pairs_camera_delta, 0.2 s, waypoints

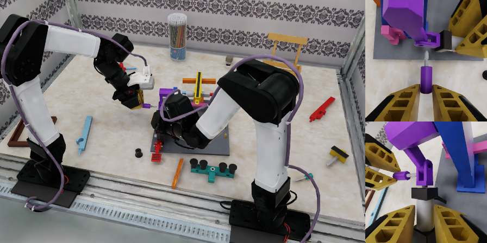R -69 -3 995, -47 -17 87, 82 27 50, 22. L -139 -57 1018, 50 65 57, -7 69 -72, 14. Camera 755, -1 -71 -70

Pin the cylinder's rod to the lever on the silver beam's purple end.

R: position x=+1 y=-1 z=-1 rotation rx=+0.9 ry=+0.8 rz=+0.7 grip=-22 | L: position x=+6 y=-8 z=+2 rotation rx=+1.8 ry=+0.3 rz=-0.2 grip=-14
